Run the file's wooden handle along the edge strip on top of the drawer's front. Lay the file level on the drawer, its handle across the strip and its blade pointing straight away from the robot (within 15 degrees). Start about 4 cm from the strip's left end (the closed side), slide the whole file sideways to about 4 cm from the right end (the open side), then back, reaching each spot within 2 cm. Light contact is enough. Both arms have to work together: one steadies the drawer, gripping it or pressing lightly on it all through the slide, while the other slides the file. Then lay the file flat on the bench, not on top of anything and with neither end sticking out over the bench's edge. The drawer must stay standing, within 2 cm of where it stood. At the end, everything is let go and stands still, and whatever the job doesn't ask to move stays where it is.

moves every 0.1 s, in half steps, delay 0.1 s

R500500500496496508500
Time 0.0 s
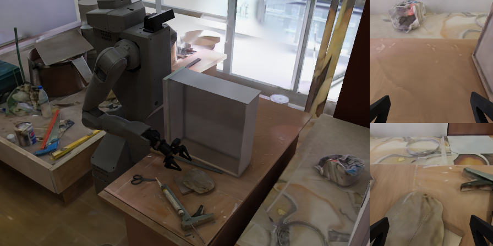C534 R502789584578538451446503416089e371777675 L568790683577537448444500417089e433778766

R498508501493494519500 L498496497
R497504499491492526500 L498498497
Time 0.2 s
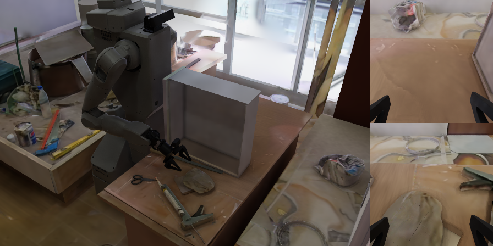C534 R501790584577540451447500415089e371777674 L568790683577537448444500417089e433778766

R500500500491490526500
R500500500490486528495 L498498497
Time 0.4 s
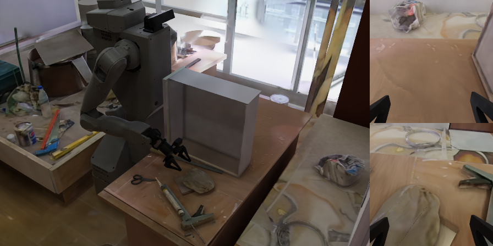C534 R501790585575545452450493414089e369778669 L568790683577537448444500417089e433778766

R499504498491484533495 L498498497
R499502503492478534492
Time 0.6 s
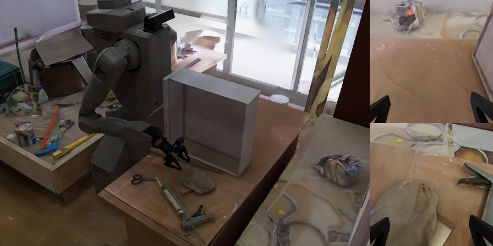C534 R501791585572552454455486412086e368778663 L568790683577537448444500417089e433778766

R499498503492476534495
R498498504493470533490
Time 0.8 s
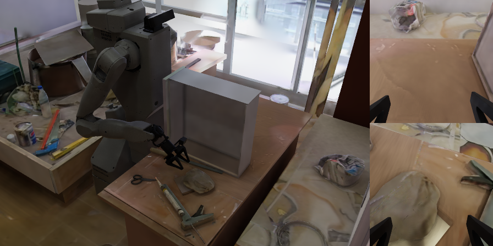C534 R501791586569559459464480409080e367778653 L568790683577537448444500417089e433778766

R493502507497468535493
R496500501497478524500
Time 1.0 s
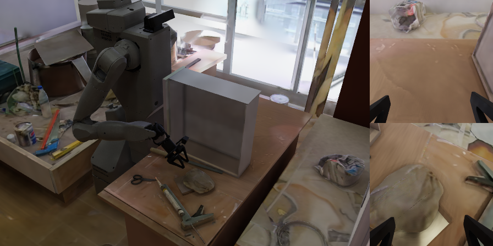C534 R501791587567565465476475406073e366778645 L568790683577537448444500417089e433778766

R495506518502472528493e569530560
R496510537506458534492e544516490
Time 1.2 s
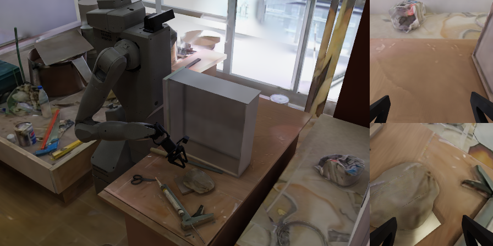C534 R501790587566568468484471406070e369779646 L568790683577537448444500417089e433778766

R492506534501440538488e508496403
R489498527497430538492e490480348
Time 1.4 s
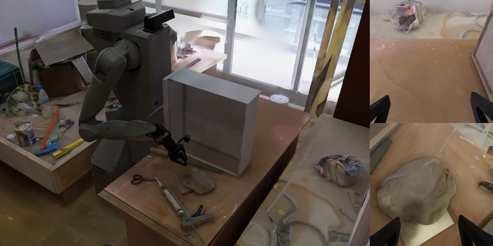C534 R501792592563575479499474403062e372781647 L568790683577537448444500417089e433778766

R485498532493418533490e481466327
R483502540492410532494e484456328
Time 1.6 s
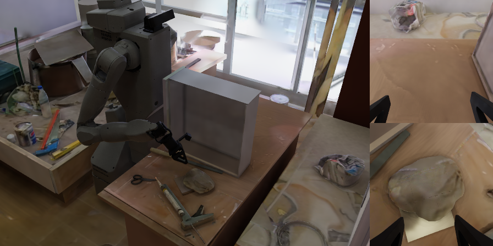C534 R501790595560580490519474405054e372780637 L568790683577537448444500417089e433778766

R481506554490396528493e492448332
R478510553488388525500e502440330
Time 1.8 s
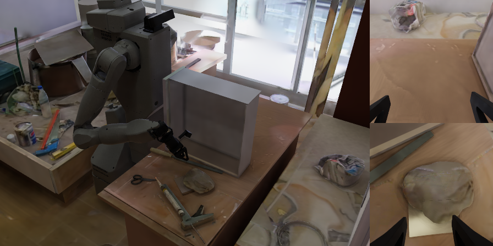C534 R501790600556583503543475413048e371777625 L568790683577537448444500417089e433778766

R478516553483380521500e512436334
R476524557479374519500e527432338
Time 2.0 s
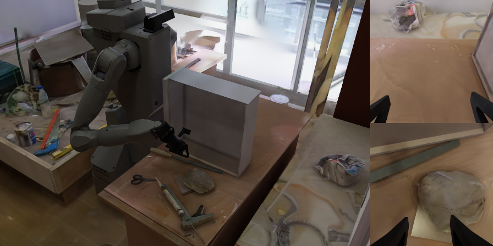C534 R500791605549586516567476430045e371773614 L568790683577537448444500417089e433778766

R477534556474372515500e541434352
R479538552469372511500e555440370
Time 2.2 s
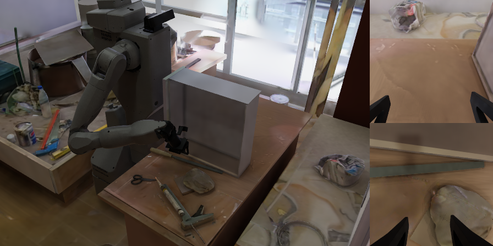C534 R498793612537589527587476458045e373769603 L568790683577537448444500417089e433778766

R483542547467376508500e565452392
R485546546463378506500e573462411
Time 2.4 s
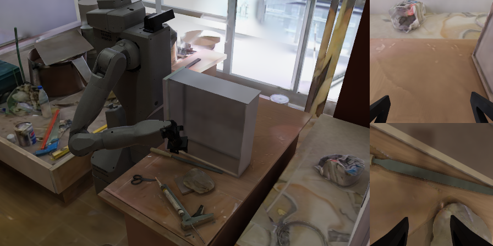C534 R496796617525592531597476491045e376765594 L568790683577537448444500417089e433778766

R489548545459378503500e579470428
R490550543458380502500e583476440
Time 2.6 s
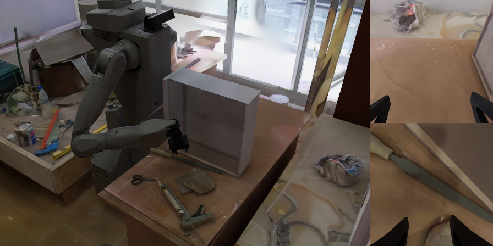C534 R495799622515594530595478522045e381763588 L568790683577537448444500417089e433778766

R496546537457386500500e582480450
R498542530457394500500e579484457
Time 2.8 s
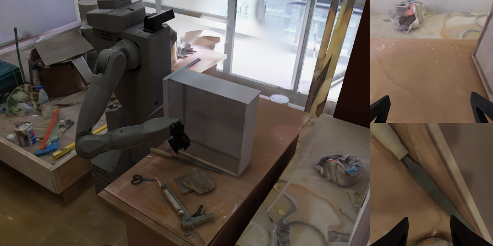C534 R494803627507597524584481551045e386761584 L568790683577537448444500417089e433778766

R502534521458408499500e572484464
R506526516462418497500e567484467
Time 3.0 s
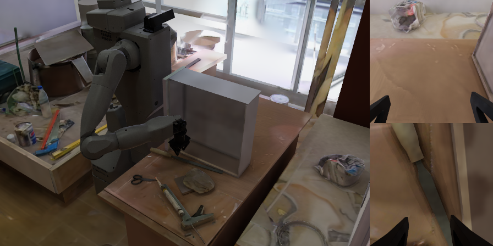C534 R492807630501599514565489575045e392760581 L568790683577537448444500417089e433778766

R511514509476452497500e549484472
R513504506491486497500
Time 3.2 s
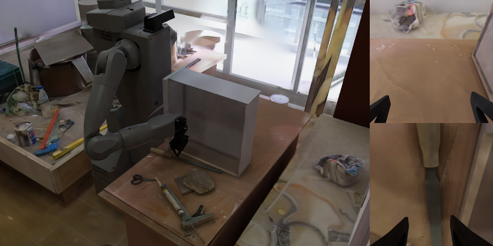C534 R491810633499600503544498590045e397759579 L568790683577537448444500417089e433778766

R514500496
R505506497e514484481
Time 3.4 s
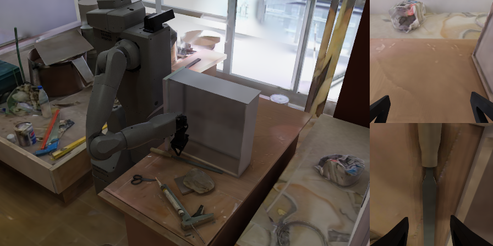C534 R493810633500600500541500591045e400758577 L568790683577537448444500417089e433778766

R500506500e511482481
R503500491
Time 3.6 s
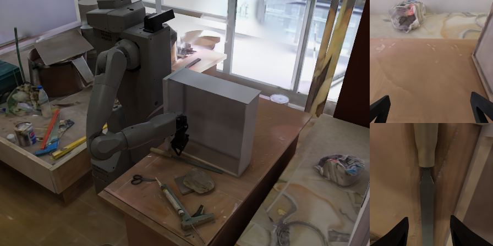C534 R492811635500600502541499591045e400757577 L568790683577537448444500417089e433778766

R511496483
R501502494
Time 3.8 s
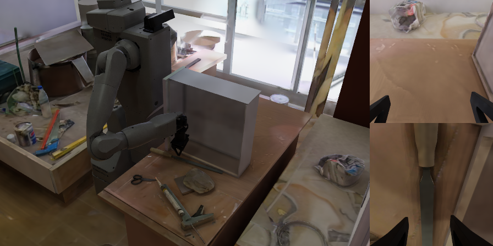C534 R493810634500600501541499591045e401756575 L568790683577537448444500417089e433778766

hold
hold
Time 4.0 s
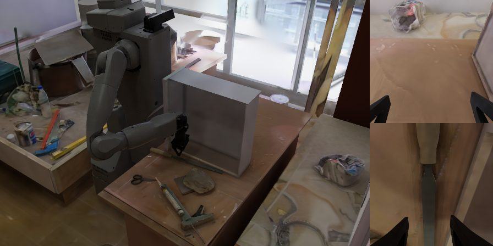C534 R493810633501600501541499591045e401756575 L568790683577537448444500417089e433778766

hold
R503506498
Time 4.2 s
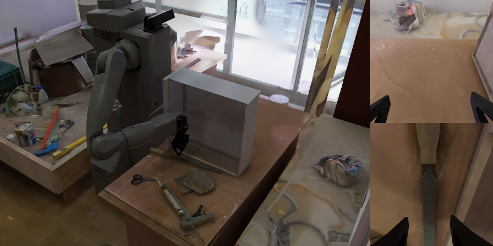C534 R493810633501600501542499591045e401756575 L568790683577537448444500417089e433778766

R507510496
R506510494
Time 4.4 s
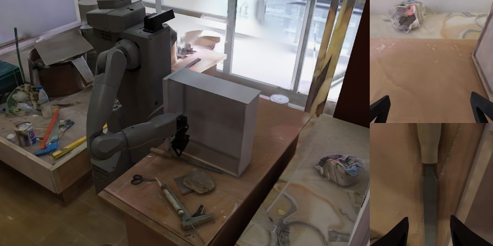C534 R493811632500600500542500591045e401756575 L568790683577537448444500417089e433778766

R505510497e514482481
R505510497e517480479
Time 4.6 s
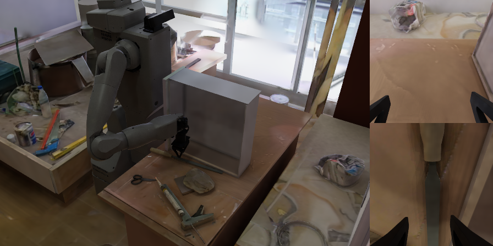C534 R494812632500600500542500591045e402756575 L568790683577537448444500417089e433778766

R512504489
R514502481
